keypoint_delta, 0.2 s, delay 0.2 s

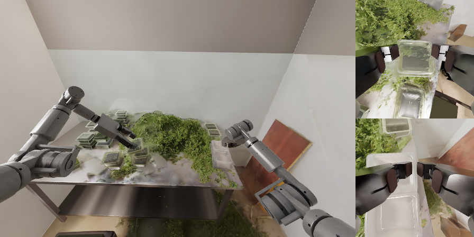R 440 714 798, 14 82 55, 97 0 -24, 22. L -304 589 688, 61 76 22, 32 1 -95, 85. Base. Camera 816, 1 49 87, 100 -2 0

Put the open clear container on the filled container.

R497499498503499500494500502 L500500500495500515505500485 B500500500
